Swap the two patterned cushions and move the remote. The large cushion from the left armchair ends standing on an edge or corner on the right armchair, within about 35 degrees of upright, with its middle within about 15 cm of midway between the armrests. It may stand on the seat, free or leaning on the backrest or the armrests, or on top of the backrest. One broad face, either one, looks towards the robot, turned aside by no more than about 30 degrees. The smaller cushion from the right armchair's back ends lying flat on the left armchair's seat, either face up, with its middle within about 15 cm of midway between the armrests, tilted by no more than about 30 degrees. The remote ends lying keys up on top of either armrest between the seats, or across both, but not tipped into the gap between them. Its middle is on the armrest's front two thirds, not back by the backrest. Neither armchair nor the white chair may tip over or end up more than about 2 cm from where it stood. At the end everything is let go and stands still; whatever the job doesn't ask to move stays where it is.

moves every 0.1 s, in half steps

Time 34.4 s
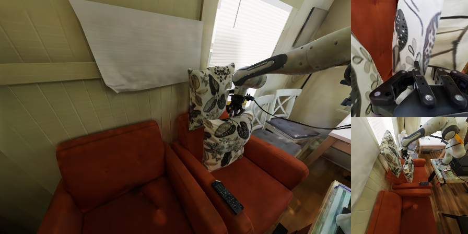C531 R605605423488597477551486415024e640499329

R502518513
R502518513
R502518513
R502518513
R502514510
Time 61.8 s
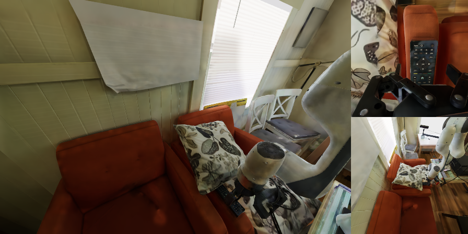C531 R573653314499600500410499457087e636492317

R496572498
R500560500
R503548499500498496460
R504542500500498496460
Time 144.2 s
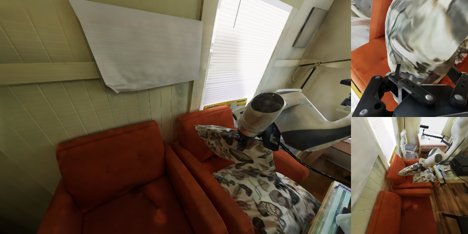C531 R591602365531583545457555429088e656475290

R497524489491512509500
R497524489491512509500
R497524489491512509500
R497524489491512509500
R494526486492512507500
R490530481493512505500
R488532476494510503500
R485532476491510504500
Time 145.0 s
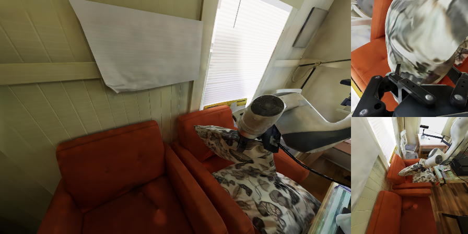C531 R591602364532582547458557429088e656475292

R485532476491510504500
R485532476491512504500
R483534476494512503500
R484534478493512505500
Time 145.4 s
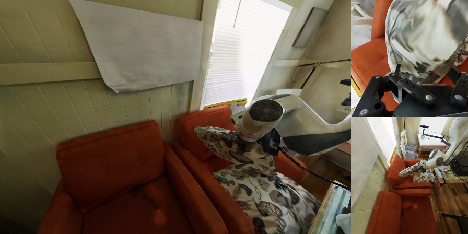C531 R590604362534581549460559429088e657476297

R484534478493512505500
R484534478493512505500
R483536477494512503500
R484534478493512505500
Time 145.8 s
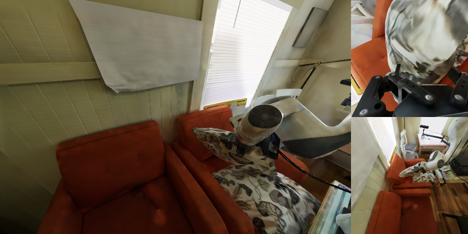C531 R589605360535579550463561430088e656477300

R483536480493512505500
R483536480493512505500
R482536479494512503500
R483536480494512503500
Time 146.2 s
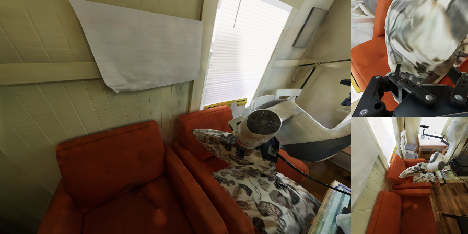C531 R588606359536578552465562430088e656478304

R482536479494514503500
R482536479494514503500
R482538479494514503500
R482536482495512506500
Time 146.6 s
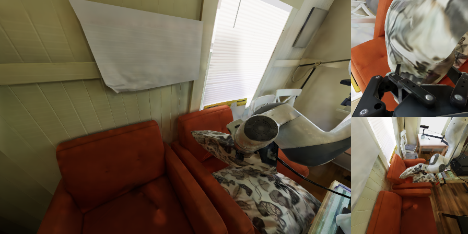C531 R587608357537576553467564431088e654480307

R481536481495512506500
R481536481495512504500
R481536481495512504500
R480536483495512504500
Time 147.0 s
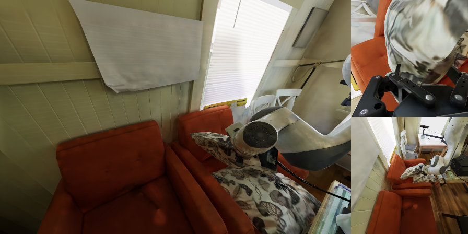C531 R586610355538575554469565431088e652481310

R480536483495512504500
R480534483495512504500
R480534483495512504500
R478532486497512505500
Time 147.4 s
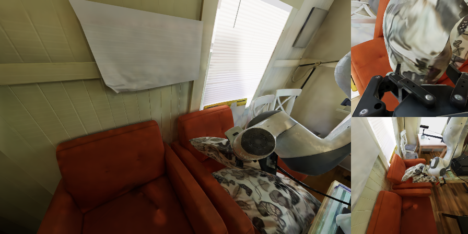C531 R586613353540574554470566431087e650483312

R471528487497510505500
R463520489500508504500
R457514491502506505500
R454508494503506506500
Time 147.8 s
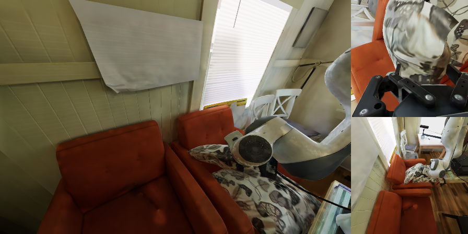C531 R587616350542573553471567431087e648485315

R453508496503504506500
R453508496503504506500
R452510493504504505500
R452510493502506505500
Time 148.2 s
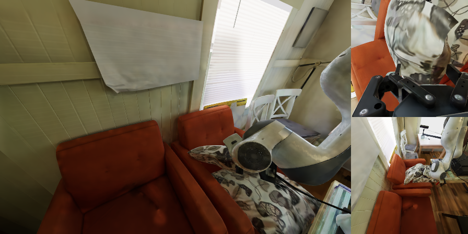C531 R586617349543571556474569433087e646487317

R454510494501506507500
R457510496498506508500
R460508499499508511500
R462506500499508511500
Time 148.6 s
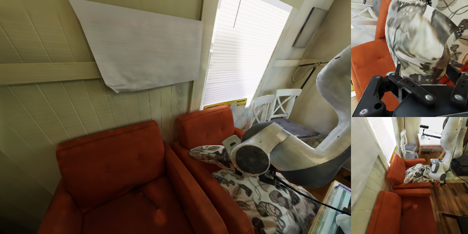C531 R586618349543570557475570433087e644488318

R462504500499508511500
R460504499499506511500
R465504498498506508500
R475504496497504505500
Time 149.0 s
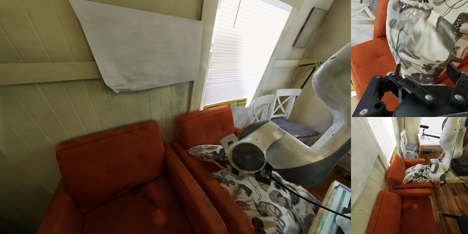C531 R582618349542572555471569433087e644489319

R488504496
R496500498
hold
R503494499
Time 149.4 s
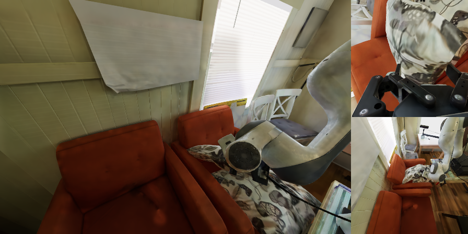C531 R580619348542573554469568433087e643491321

R504494500
R505496503
R505496503
R505496503
R505496503
R505496503
R505496503
R505496503
R505496503
R504496500
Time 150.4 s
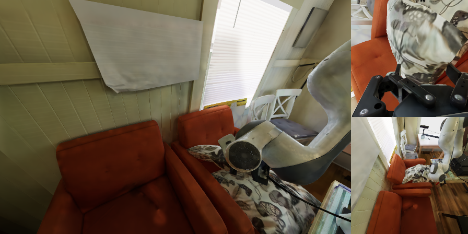C531 R580619349542573554469568433087e643491321

R504496500
R504496500
R502496501
hold
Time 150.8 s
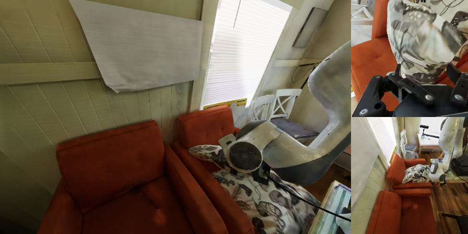C531 R581618349542572555470568433087e643491321

hold
hold
hold
hold
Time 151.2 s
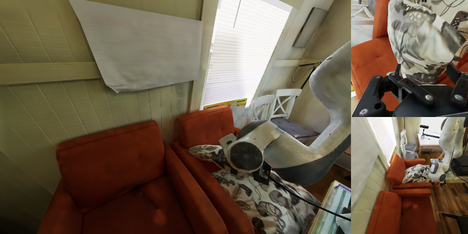C531 R581618349542572555470568434087e643490320

hold
R497504492
R498504487
R498504486
R498504483
R496506478
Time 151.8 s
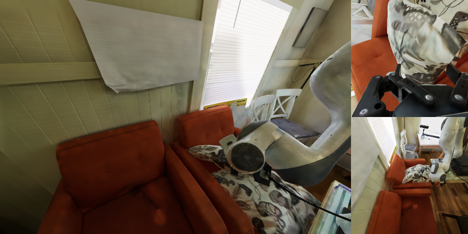C531 R581618348541572555470568433087e643490320

R496506478
R497504480
R495504484
R496504486
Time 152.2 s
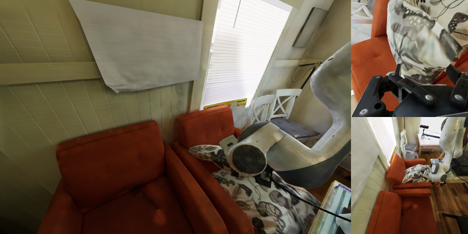C531 R581619347541572555471568433087e643490320

R496504486
R498504487
R497504489
R500504491
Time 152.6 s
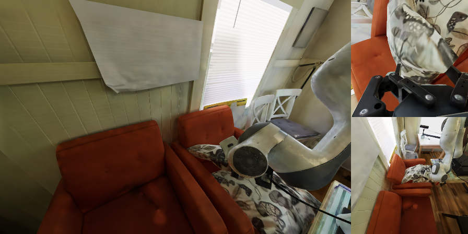C531 R580619346541572556470568433087e643490320

R503504495
R503502499
hold
hold
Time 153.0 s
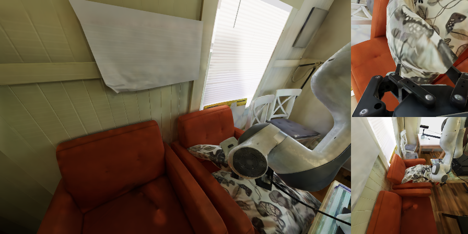C531 R580619345541573555470568433087e642490319

hold
hold
hold
hold
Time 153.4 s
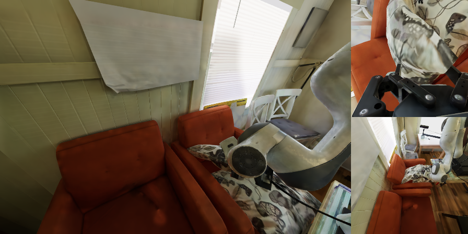C531 R580619345542572555469568433087e642490319

hold
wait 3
R493496501
R490488502
R483478502
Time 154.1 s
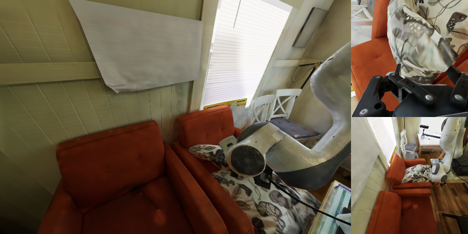C531 R580618346542572555469568434087e642490319

R479470500
R471460494
R466454487
R463450480
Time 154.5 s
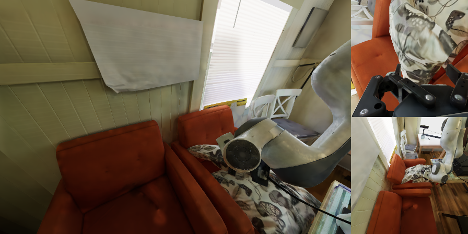C531 R576614345542573554469568433087e642490319

R462446478
R465434477499496502500
R471424478497496505500
R493402483492496511500
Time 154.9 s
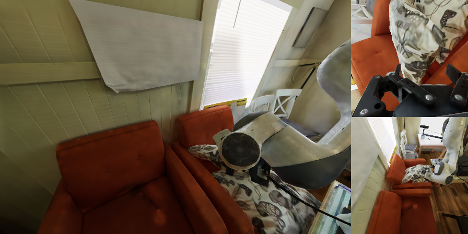C531 R569607340541575552468565431087e642488314

R516384490488494519500
R532380499487494520500
R546404520498492517500
R564414529507492513500
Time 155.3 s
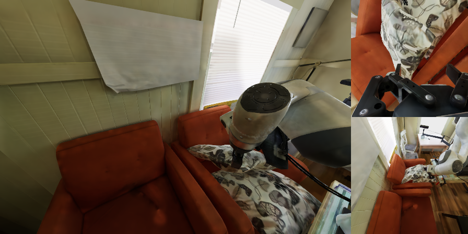C531 R568592334532587537461548421087e653478295

R562442533516494508500
R566422534513494514500
R565400532507496522500
R579396535497494528500
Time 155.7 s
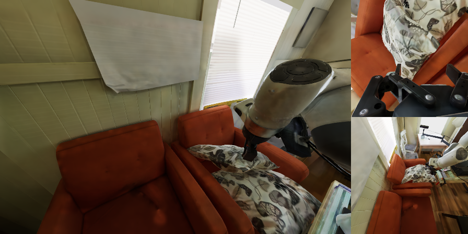C531 R575581335526590535459543419087e660476264

R592398544492494532500
R602424551491494529500
R605450553491496527500
R599472548493498521500
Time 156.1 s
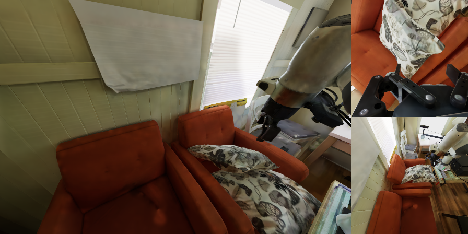C531 R588568342512596527456529415087e673478251

R596482546493498521500
R592486544492498519500
R587486541492498519500
R566490530497498514500
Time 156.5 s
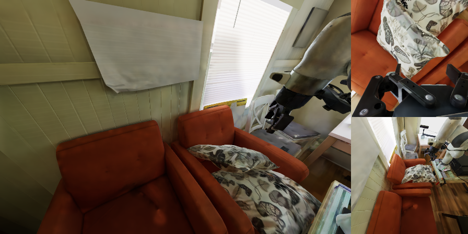C531 R599565348502598520454519413087e679479248

R558492523498498512500
R550494517499498511500
R548496516500498509500
R546496515500498509500
